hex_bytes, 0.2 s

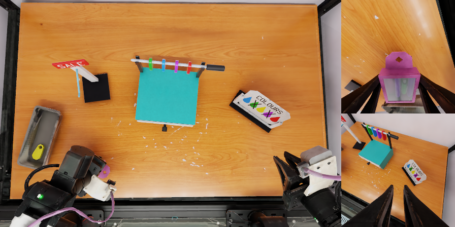R 258 474 -64, -25 72 65, 94 0 35, 18. L -234 694 -117, 3 99 11, -55 11 -83, 66. Camera 755, 2 100 8, 100 -2 0

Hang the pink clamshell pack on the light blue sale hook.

800800800800800800CD378E71D7B799977E5E34FD
